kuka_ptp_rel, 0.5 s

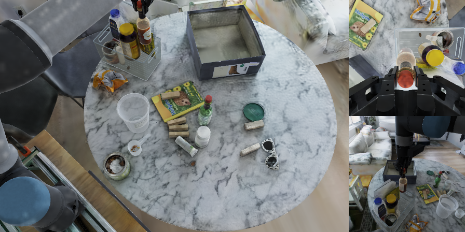R joints -174 -65 67 -92 -90 174, 652 202 311, 0 0 -100, -21 98 0, 26. Camera 193 -356 885, 34 30 -89, 66 -75 0

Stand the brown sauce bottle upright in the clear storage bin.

PTP_REL {A1 0.03, A2 2.01, A3 9.19, A4 -11.20, A5 -0.01, A6 -0.81}
GRIP(0.0)
